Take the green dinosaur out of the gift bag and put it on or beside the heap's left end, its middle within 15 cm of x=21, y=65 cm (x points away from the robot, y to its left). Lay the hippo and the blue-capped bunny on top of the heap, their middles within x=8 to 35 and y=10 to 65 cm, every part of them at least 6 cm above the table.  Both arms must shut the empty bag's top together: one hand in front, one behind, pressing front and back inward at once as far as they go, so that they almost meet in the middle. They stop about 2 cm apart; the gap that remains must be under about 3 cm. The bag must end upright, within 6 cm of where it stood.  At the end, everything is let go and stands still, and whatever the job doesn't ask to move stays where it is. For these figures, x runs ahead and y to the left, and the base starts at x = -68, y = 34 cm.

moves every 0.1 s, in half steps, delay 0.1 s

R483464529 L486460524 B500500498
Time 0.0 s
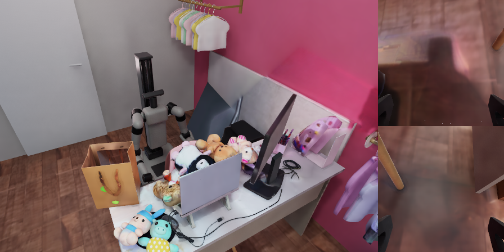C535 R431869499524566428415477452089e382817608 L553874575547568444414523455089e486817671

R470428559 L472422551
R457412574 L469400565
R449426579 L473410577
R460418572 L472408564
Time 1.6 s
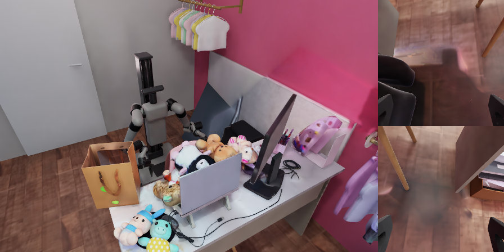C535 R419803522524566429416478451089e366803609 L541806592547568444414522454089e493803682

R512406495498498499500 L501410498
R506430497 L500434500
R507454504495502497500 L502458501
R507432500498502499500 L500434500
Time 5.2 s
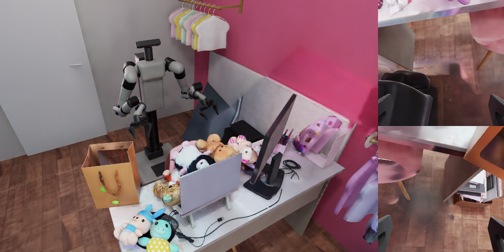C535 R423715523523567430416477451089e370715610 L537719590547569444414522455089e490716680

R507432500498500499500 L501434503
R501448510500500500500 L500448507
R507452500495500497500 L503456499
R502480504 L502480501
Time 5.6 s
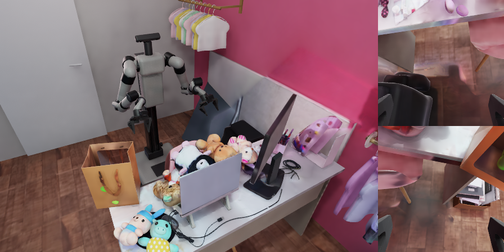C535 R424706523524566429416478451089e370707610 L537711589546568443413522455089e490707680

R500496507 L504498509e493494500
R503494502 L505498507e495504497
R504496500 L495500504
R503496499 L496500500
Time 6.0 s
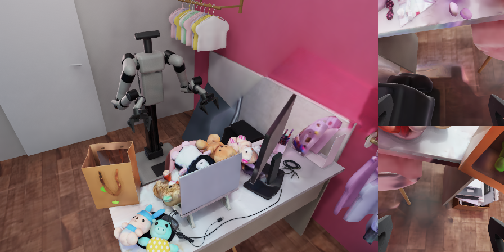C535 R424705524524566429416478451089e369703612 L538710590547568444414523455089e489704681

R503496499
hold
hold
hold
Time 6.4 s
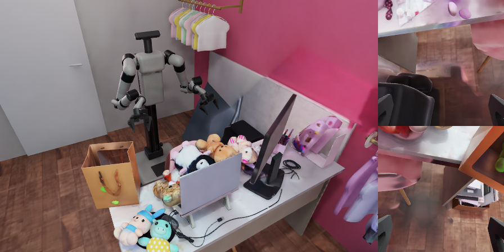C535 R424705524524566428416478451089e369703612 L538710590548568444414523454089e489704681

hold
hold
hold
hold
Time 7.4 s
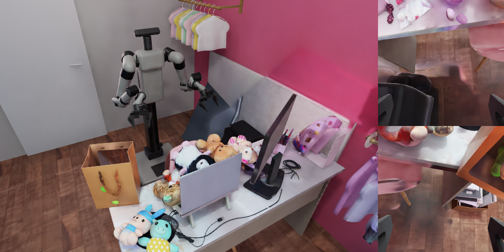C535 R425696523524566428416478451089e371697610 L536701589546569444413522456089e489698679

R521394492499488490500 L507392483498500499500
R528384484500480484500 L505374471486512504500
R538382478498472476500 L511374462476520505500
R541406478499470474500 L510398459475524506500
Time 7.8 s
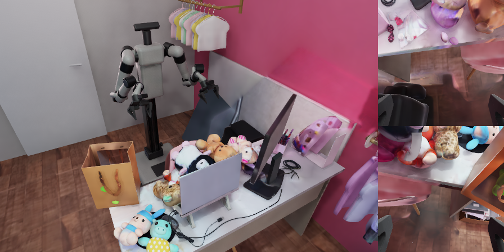C535 R431677522537562431419485443089e371686604 L536682584541566437410516459089e495686675

R543420479498470476500 L500410449474528508500
R541430482500470477500 L503416451474526508500
R538428487500470477500 L502422457474526508500
R529444494506474497500 L496434467487526506500
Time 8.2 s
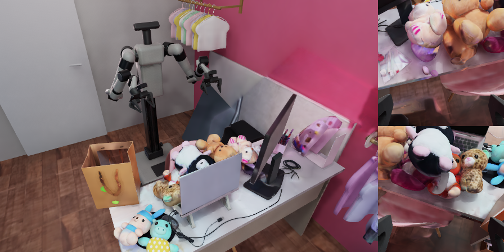C535 R440662518562553441432498427089e367677595 L535665575522555420403504475089e504678674

R522456499512476519500 L496444475503524502500
R520454505513474526500e473380424 L493448480517524498500
R517452507513474526500e465366433 L490454485527524497500e576382493
R505460503511478529500 L489456491530524497500e572366500
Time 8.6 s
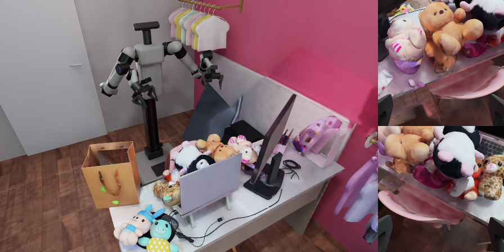C535 R445654519566563459447500415089e364660584 L532657570505559420400500494089e513665672

R505460507512476528500 L498454496527520493500
R501464514512476528500 L496458502527520493500
R493462512511478529500 L492464507530522497500e532340512
R488462512510478527500e485338505 L502462513529522494500e518330517
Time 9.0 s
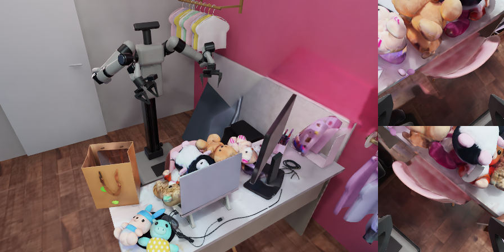C535 R448651523557579478464500407089e360634577 L527653569492575435401500512089e523641671

R483458513507478523500e493350517 L510452515525520494500
R458456520501474519500 L513450529522520490500
R447460532496468514500 L508458542522522490500
R434480538498470515500 L517468558519522488500e477400544
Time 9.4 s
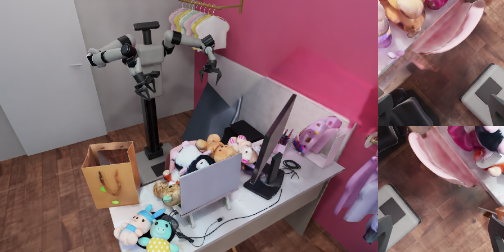C535 R444646528547588492483501402089e357610580 L525650574484588455404498530089e524614674

R437492537499476513500 L525472563514518487500e479420552
R442496531500480512500 L527478564512514488500
R465494517500490507500 L521482535505506491500
R471494513500492504500 L509488528505506496500
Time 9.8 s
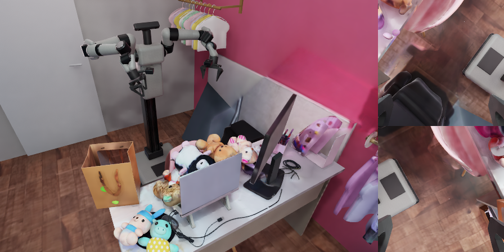C535 R433646535540592499499499400089e348601588 L528647585485593467409500541089e521601681

R474496517500490504500 L508494530506508497500
R469498517501490505500 L511492532506508494500
R474498513501492505500 L514488527503506495500
R481496512501494503500 L508490521502506497500
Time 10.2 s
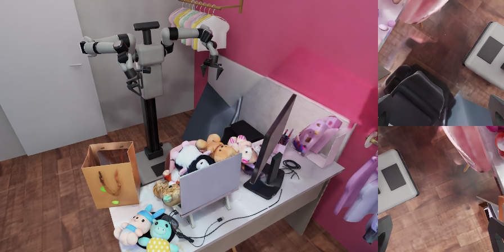C535 R429646538537593502506500400089e345598592 L529647591485595472411499546089e519598685

R485496510501494503500 L510492519504504498500
R485496510 L509492517504502498500
R487496511501494503500 L507490516502504497500
R485496510 L509492517502504497500
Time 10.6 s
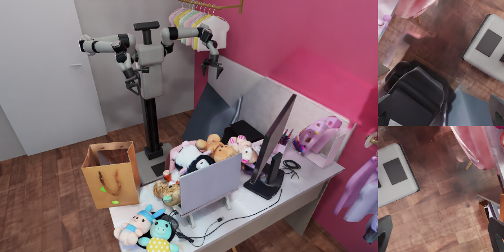C535 R426646539535593503510500401089e343596595 L530647594485596476413498549089e519597687

R489496507501496503500 L508492514
R493496505 L507492508
R498496503 L505492503
R501496503 L503492502
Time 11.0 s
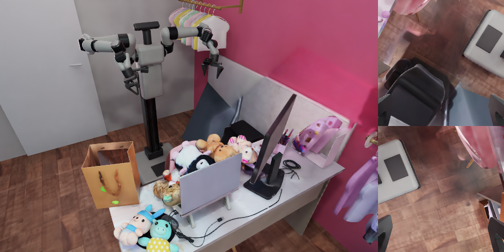C535 R424646540534594504513500401089e342596596 L530647596485596477413499550089e518596689

R499496502 L503492502
R499496502 L503492502
R499496502 L503494499
R499496502 L501496498
hold
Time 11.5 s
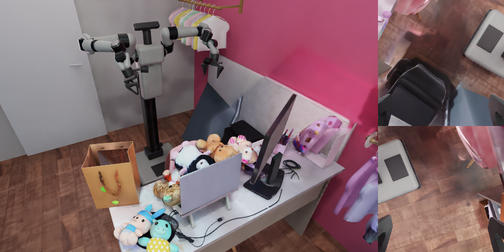C535 R424646541534594504513500401089e342595596 L531647596486596477413499550089e518596689

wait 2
B504498500
B509495499
B513493499
B516491500
B517490499
B517489499
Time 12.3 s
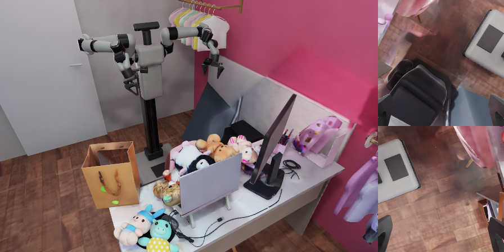C535 R424646537534594504513500401089e342595593 L531647593486596477413499550089e518596686

B517489499
B517489500
B517490500
B517490499
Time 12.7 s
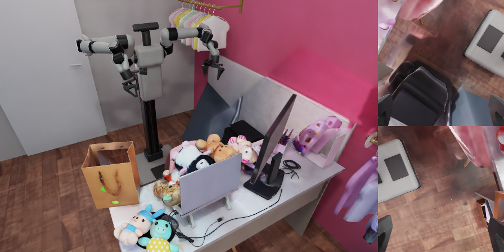C535 R424646532534594504513500401089e342595588 L530647588486596477413499550089e518596680

B517490499
B517490499
B517489500
B516489500
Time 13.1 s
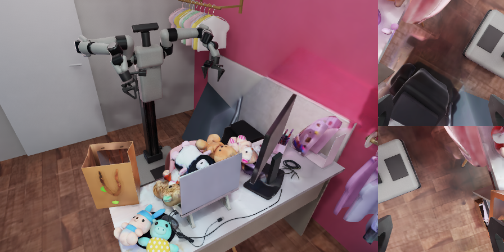C535 R423646527534594504513500401089e342595583 L530647582486596477413499550089e518596675

B516489499
B516490499
B517490499
B517490499
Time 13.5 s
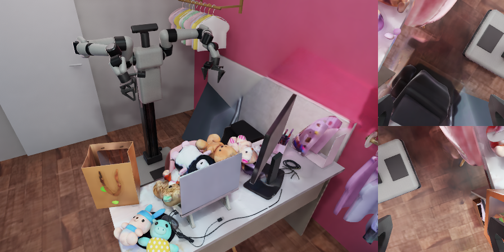C535 R423646522534594504512500401089e342595578 L530647577486596477413499550089e517596670

B517490500
B517490500
B517490499
B517489499
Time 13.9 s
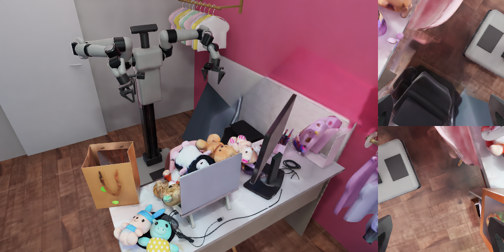C535 R423646517534594504512500401089e341595573 L530647572486596477414499550089e517596665

B517489499
B517489499
B517489500
B517490500
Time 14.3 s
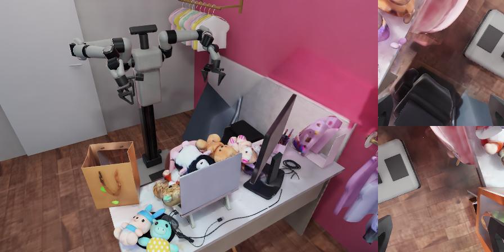C535 R423646512534594504512500401089e341595568 L529647567486596477414499550089e517596660

B517490499
B517490499
B517490500
B517490499
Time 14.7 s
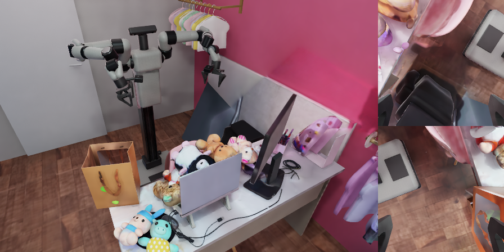C535 R422646507534594504512500401089e341595563 L529647562486596477414499550089e517596655

B517490499
B517489500
B517489500
B517489499
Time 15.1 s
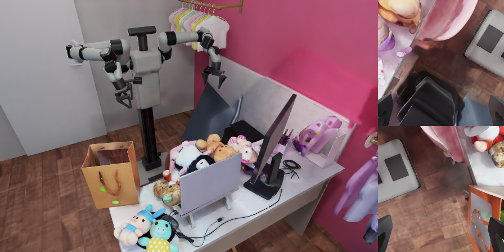C535 R422646502534594504512500401089e341595558 L529647557486596477414499550089e517596649

B517490499
B517490499
B516490499
B516490500
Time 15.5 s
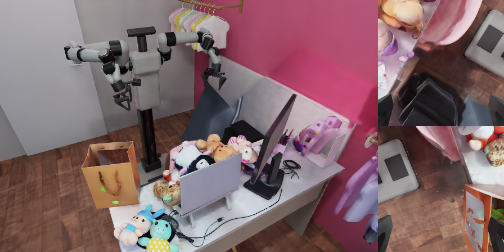C535 R422646497534594504512500401089e341595553 L529647551486596477414499551089e517596644

B516489500
B517489499
B517489499
B517490500
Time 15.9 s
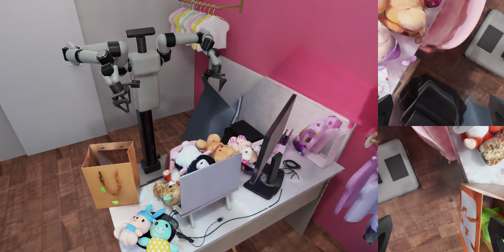C535 R421646492534594504512500401089e340595548 L529647546486596477414499551089e517596639

B517490499
B517490499
B517490499
B517490500
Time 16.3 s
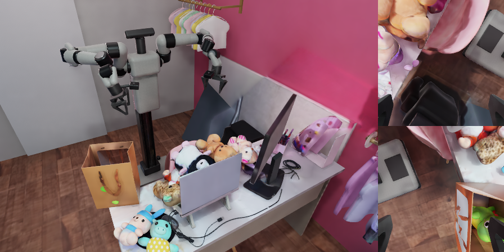C535 R421646487534594504512500401089e340595543 L528647541486596477414499551089e517596634

B517490500
B517489499
B517489499
B517489499
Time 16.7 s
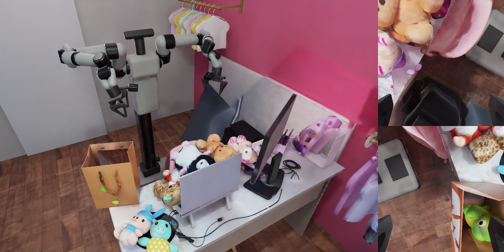C535 R421646482534594504512500401089e340595538 L528647536486596477414499551089e517596629

B517490499
B517490500
B517490500
B517490500
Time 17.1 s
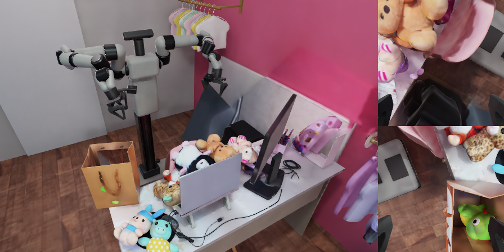C535 R421646477534594504512500401089e340595533 L528647531486596477414499551089e516596624

B517489499
B517489499
B517489500
B517490500
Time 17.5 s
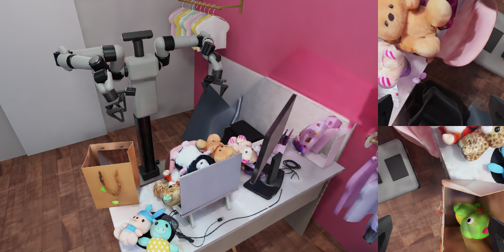C535 R420646471534594504511500401089e339595528 L528647525486596477414499551089e516596618

B516490499
B516490499
B516490499
B517490500
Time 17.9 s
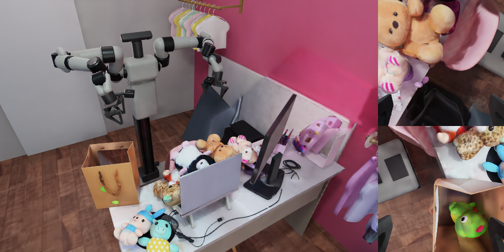C535 R420646466534594504511500401089e339595523 L527647520485596477414499551089e516596613

B517489499
B517489499
B517489499
B517490499
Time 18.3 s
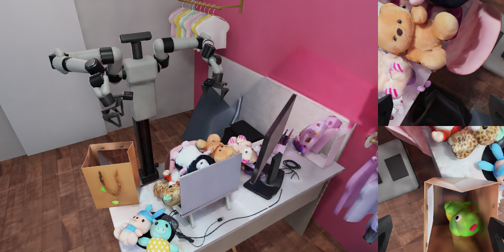C535 R420646461534594504511500401089e339595518 L527647515485596477414499551089e516596608

B517490499
B517490500
B517490500
B517489499
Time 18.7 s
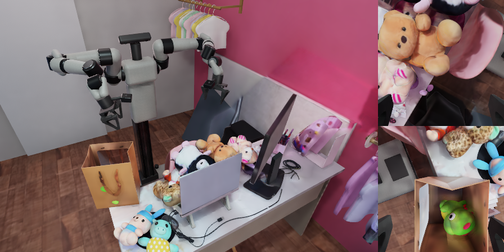C535 R419646456534594504511500401089e339595513 L527647510485596477414499551089e516596603

B517489499
B517489500
B517490500
B517490499
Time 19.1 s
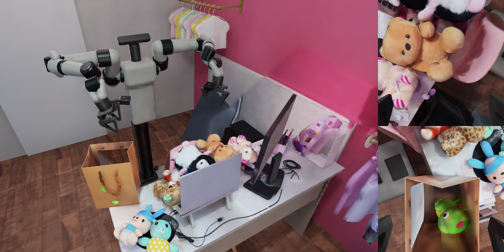C535 R419646451534594504511500401089e338595508 L527647505485596477414499551089e515596598

B517490499
B517490499
B517490499
B517490500
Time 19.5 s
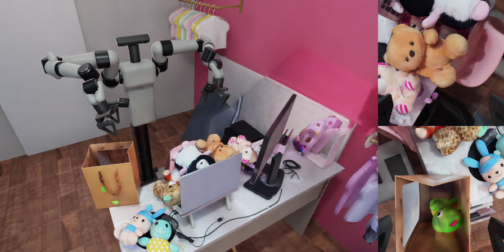C535 R419646446534594504511500401089e338595503 L526647500485596477414499551089e515596593

B517489500
B516489499
B516489499
B517490499
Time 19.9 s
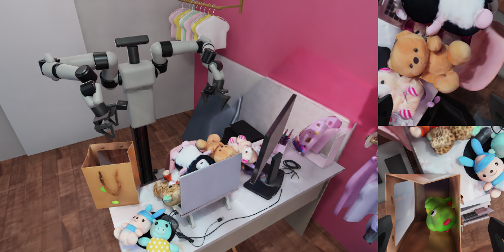C535 R418646441534594504511500401089e338595498 L526647494485596477414499552089e515596587

B517490500
B517490500
B517490499
B517489499
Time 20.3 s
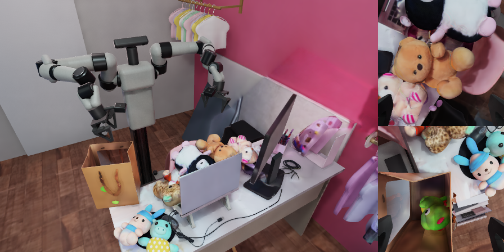C535 R418646436534594504511500401089e337595493 L526647489485596477414499552089e515596582

B517489500
B517489499
B517490499
B517490499
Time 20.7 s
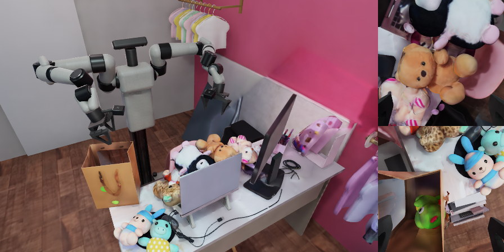C535 R418646431534594504511500401089e337595488 L525647484485596477414499552089e515596577

B517490500
B517490500
B517490499
B517490499
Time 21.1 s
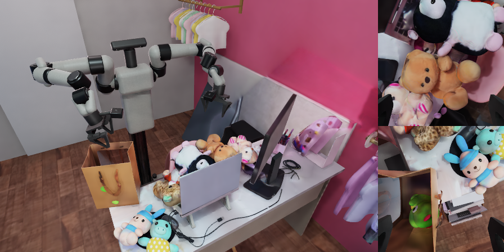C535 R417646426534594504511500401089e337595483 L525647479485596477414499552089e515596572

B516489499
B516489499
B516489500
B517490500
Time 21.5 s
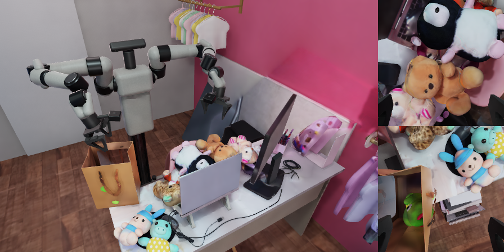C535 R417646421534594503510500401089e336595478 L525647474485596477415499552089e514596567

B517490499
B517490499
B517490499
B517490500
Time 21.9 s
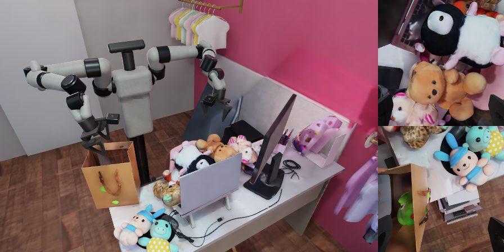C535 R417646416534594503510500401089e336595474 L524647469485596477415499552089e514596562

B517490500
B517489499
B517489499
B517489499
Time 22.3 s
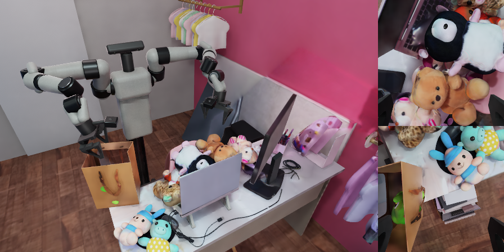C535 R416646411534594503510500401089e336595469 L524647463485596477415499552089e514596557

B517490500
B517490500
B517490499
B517490499
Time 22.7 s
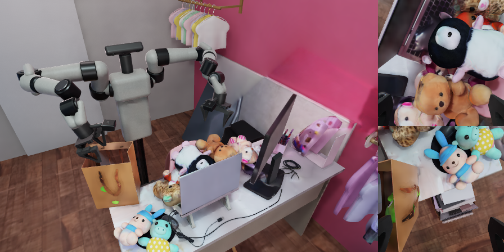C535 R416646406534594503510500401089e336595463 L524647458485596477415499552089e514596551

B517489500
B512492500
B508495500
B504497500
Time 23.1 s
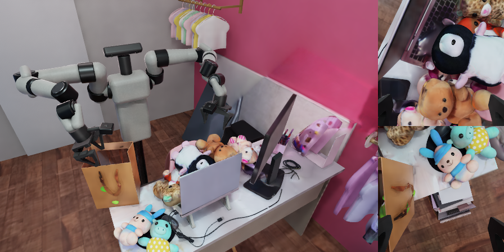C535 R415646401534594503510500401089e335595459 L524647453485596477415499552089e513596547

hold
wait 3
R480500507 L479498500496516498500
R459504516 L458500498493530496500
R446506520501500498500 L446502498491536495500
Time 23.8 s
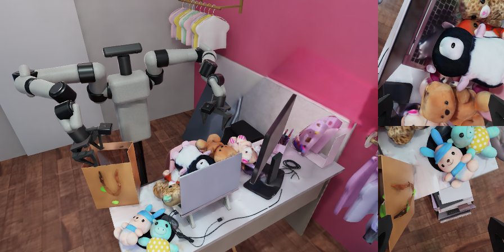C535 R415646401534594504511500401089e335595459 L522646452485596476417500555089e513596546

R446504520 L451506498493534496500
R446504520 L450508500495534497500
R447504521 L450506500493536496500
R446502519 L451506498493536496500
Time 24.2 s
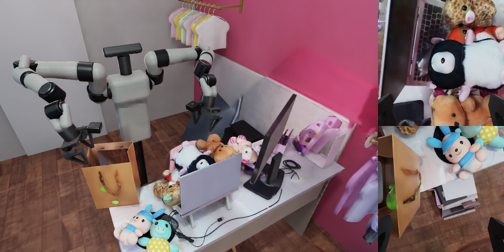C535 R403648406535594505511502401089e330588472 L510646451480595475437507577089e512595550

R446500519496500498500 L454504497491534495500
R448500520 L453506499491534495500
R448500520 L451506498493534496500
R448500520 L454506497493534496500
